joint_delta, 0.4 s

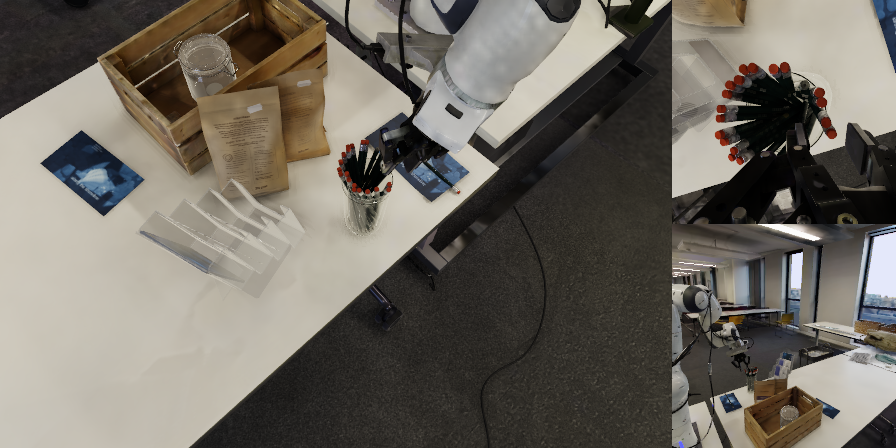R joints 9 4 30 -135 -31 137 -3, 428 270 174, 22 -24 -95, -87 38 -30, 36. Camera 789 527 827, -31 -34 -89, -74 67 1

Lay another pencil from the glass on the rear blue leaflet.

R500497501499501499499501
